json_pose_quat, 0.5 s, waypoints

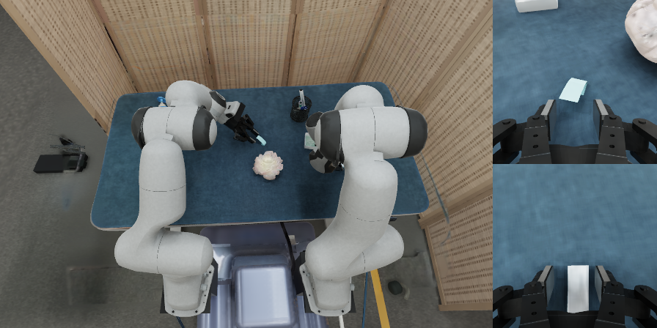R 432 -369 22, -8 -50 -86, -99 15 0, 40. L 569 5 30, -26 -72 -64, -94 34 0, 36. Camera -148 20 1126, 46 1 -89, 0 -100 -2
{"right": {"position": [0.432, -0.369, 0.022], "rotation": [0.198, 0.629, -0.733, 0.169], "gripper": 0.040}, "left": {"position": [0.569, 0.005, 0.030], "rotation": [0.347, 0.521, -0.741, 0.242], "gripper": 0.036}}

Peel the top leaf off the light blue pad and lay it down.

{"right": {"position": [0.430, -0.367, 0.026], "rotation": [0.196, 0.629, -0.733, 0.169], "gripper": 0.039}, "left": {"position": [0.566, 0.005, 0.032], "rotation": [0.348, 0.520, -0.742, 0.241], "gripper": 0.035}}
